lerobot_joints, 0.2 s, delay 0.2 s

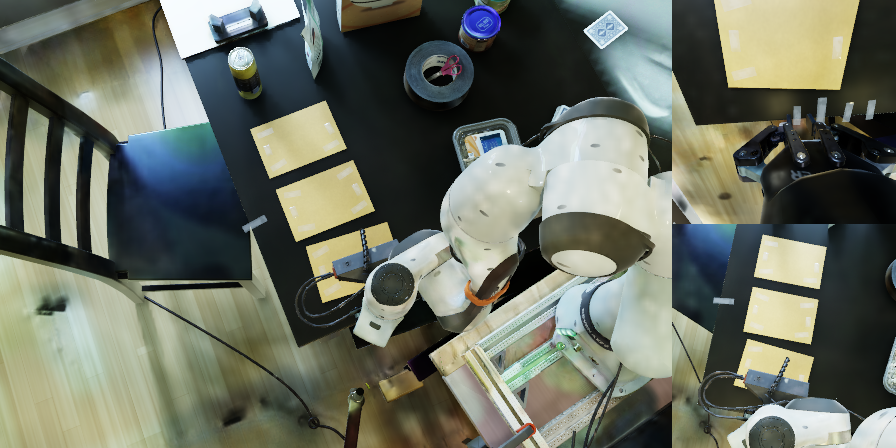R joints 24 29 20 -146 -51 168 -75, 246 328 22, 0 -1 -100, -21 -98 1, 30. Camera 152 485 1383, 22 -12 -97, -54 -84 -1
{"j1.pos": 23.8, "j2.pos": 28.8, "j3.pos": 19.7, "j4.pos": -145.5, "j5.pos": -50.9, "j6.pos": 167.5, "j7.pos": -75.3, "grip.pos": 35}

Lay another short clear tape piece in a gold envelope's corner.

{"j1.pos": 23.7, "j2.pos": 29.0, "j3.pos": 19.7, "j4.pos": -145.4, "j5.pos": -51.2, "j6.pos": 167.8, "j7.pos": -74.9, "grip.pos": 35}
